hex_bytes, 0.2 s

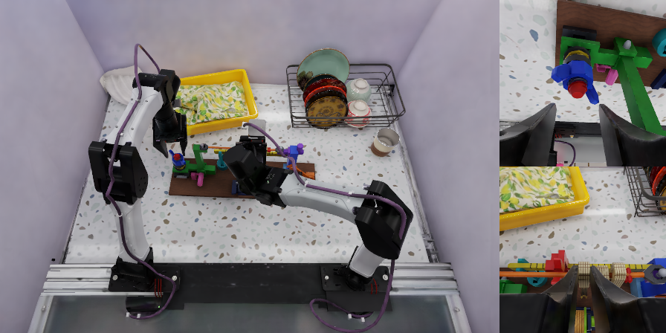R 12 772 499, 4 29 96, 100 -1 -4, 12. L -228 825 512, 1 100 -2, 99 -1 13, 47. Camera 966, 0 87 49, 100 -1 0

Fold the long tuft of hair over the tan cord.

800800800800800800FFF800800800800800800747
